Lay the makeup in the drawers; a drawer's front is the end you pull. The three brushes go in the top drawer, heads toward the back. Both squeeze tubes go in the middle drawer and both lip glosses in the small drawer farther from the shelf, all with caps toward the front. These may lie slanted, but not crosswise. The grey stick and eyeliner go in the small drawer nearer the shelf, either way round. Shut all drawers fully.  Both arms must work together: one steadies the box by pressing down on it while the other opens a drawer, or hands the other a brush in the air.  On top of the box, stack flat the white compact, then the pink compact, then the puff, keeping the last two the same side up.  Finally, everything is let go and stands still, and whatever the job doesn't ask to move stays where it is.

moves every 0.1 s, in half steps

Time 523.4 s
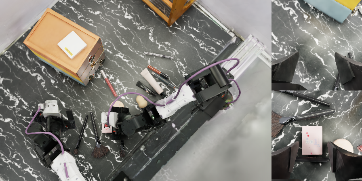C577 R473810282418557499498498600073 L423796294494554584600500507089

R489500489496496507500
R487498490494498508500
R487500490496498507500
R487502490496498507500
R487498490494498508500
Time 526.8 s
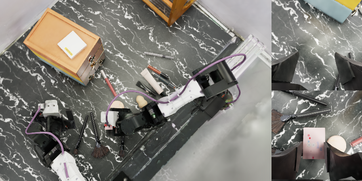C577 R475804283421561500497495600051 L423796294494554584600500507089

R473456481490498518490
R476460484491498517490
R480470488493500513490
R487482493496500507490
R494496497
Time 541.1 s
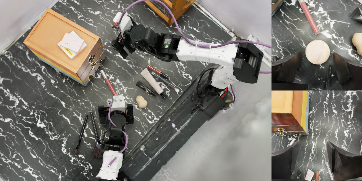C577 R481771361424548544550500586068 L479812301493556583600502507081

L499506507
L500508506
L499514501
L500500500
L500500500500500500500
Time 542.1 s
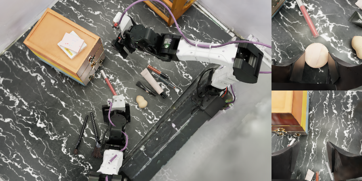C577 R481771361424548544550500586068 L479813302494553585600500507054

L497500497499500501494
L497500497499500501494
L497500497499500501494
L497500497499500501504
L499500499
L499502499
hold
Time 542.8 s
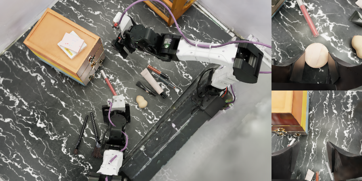C577 R481771361424548544550500586068 L479813302494553585600500507054

hold
L499476499
L500452500497500500500
L499428501
L500406511500498500500
L494394514500498500500
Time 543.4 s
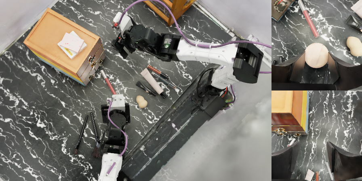C577 R481771361424548544550500586068 L479803301494555584600501507054

L486392505496498499500
L468382495490498498500
L455370491489498497500
L441364496487498496500
L439366501486500497500
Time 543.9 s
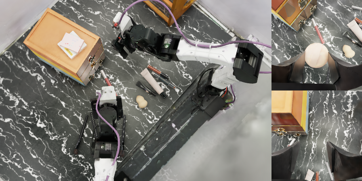C577 R481771361424548544550500586068 L471778302490556582599501512054

L440378516484502496500
L442388532484502496500
L444406557487502496500
L444416574490500496500
L451434579494500497500
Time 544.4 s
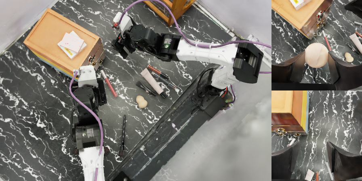C577 R481771361424548544550500586068 L458755311487561578599501516054

L458444580500500497500
L464452577503500497500
L474464559
L472462566507498499500
L471462573508498500500
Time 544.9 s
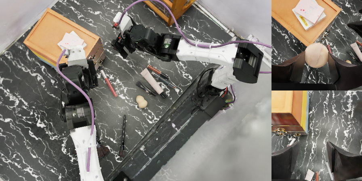C577 R481771361424548544550500586068 L452748323486562577598501518054

L466456589511496500500
L469464577511496500500
L467470575508494500500
L465472576508492500500
L459462593513490502500
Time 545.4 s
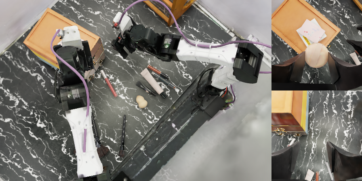C577 R481771361424548544550499586068 L448743337485559579598501518054

L465474573510490502500
L465494567506488500500
L470504560504488499500
L470502566507488499500
L475518549507490499500
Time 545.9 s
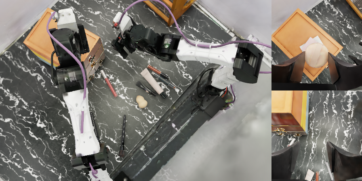C577 R481771361424548544550499586068 L443742350481557580598502522054

L481528529506492497500
L486526517506494497500
L486504517513494499500
L487468518521494502500
L490466515521494502500
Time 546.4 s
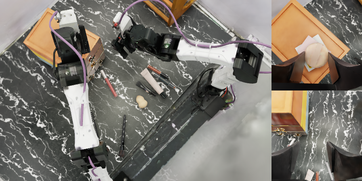C577 R481771361424548544550499586068 L443752351481562576597502522054

L489472514518494502500
L489478514518494502500
L487484513517494500500
L489486511514494500500
L489486511511494500500
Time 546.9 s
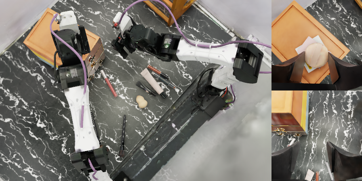C577 R481771361424548544550499586068 L443752351480559578597502523054

L489486511511496500500
L487486510510494499500
L487486510510494499500
L490486507508496500500
L491486508508496500500
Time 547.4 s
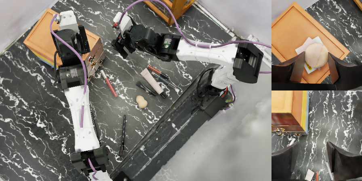C577 R481771361424548544550499586068 L443752352480558579597502524054

L493486507508496500500
L493486504506498500500
L494488503
L497488500
L497488500
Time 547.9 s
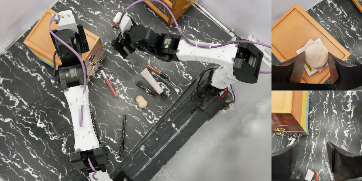C577 R481771361424548544550499586068 L441752353479557580597501525054

L500490500
L501490501
L503490500
L503490500
L503490500
L503490500
L503490500
L503490500
L503490500
L501492501
L501492501
L501496501
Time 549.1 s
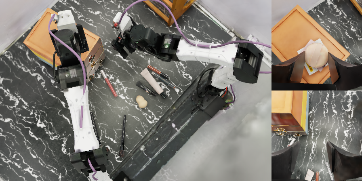C577 R481771361425548544550499586068 L441751353479556580597501525054

hold
L500504500
L499504499
R500500500500500500495 L499504499500500500524
R500500500500500500495 L500504500500500500524
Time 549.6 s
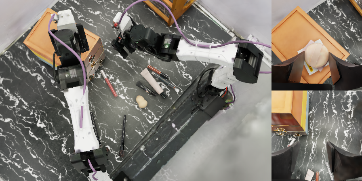C577 R481771361425548544550499586066 L441750353478555580597501525066

L500504500500500500519
L501506499
L503488489
L506468477
L507450468
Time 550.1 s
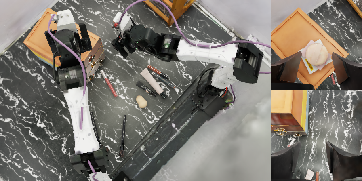C577 R481771361425548544550499586064 L441748352478554581597501525077

L508434459
R489498474 L482434459500498500500
R479498450 L457450461503496500500
R470496429 L430490474503496500500
R463494410 L414522489504496501500
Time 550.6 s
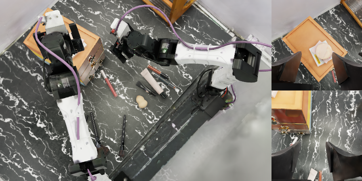C577 R478772354425549544549498587064 L434735346474549583596501529077

R461488415 L412544507506498503500
R474484445497508503500 L443542519
R472486449497508503500 L449538531508504503500
R469486449497508503500 L446538536513504504500
R464488435497506503500 L433554540514502503500
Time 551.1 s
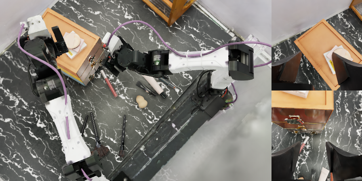C577 R472771342425549544549497587064 L421740347471544585595500532077

R453490443497504503500 L439580540511502503500
R451490464497506503500 L446582539510500504500
R458490485499506504500 L466576539508502506500
R465490501499506504500 L484552532506504503500
R467490507 L493532530506506503500
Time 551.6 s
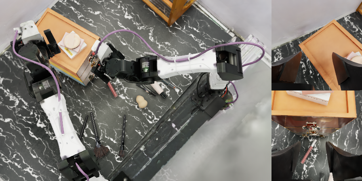C577 R464772337425550544550497587064 L412748350467538586594500535077

R472486505 L497528523
R470486510 L498536518
R474486508 L500544514493504499500
R473484510 L501548513492504497500
R474486508 L500548511492504497500
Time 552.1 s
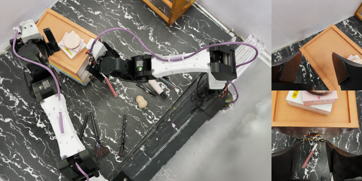C577 R460771338426549545551498586064 L412747352468535588594501534077

R477488505 L498546510492502497500
R477490505 L500536506493502496500
R476490504 L500516503
R479490501
R483488497 L500490497
